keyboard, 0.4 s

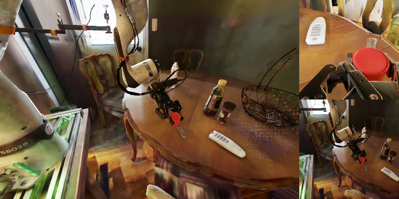R 130 351 360, 49 38 -78, -86 3 -52, 51. Camera 412, 1 55 84, 100 -1 0

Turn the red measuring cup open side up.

> f1 x40
